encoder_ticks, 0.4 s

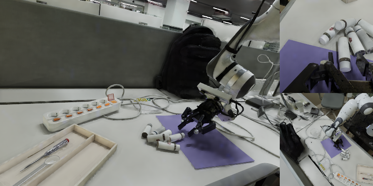R joints -42 48 7 -106 36 105 23, 441 -128 42, -10 84 -53, 99 10 -2, 47. Camera 75 327 366, 80 -49 -36, -45 -87 18
1567,2591,2131,836,2457,3246,2305,47

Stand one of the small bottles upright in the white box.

1572,2607,2139,826,2472,3288,2297,46
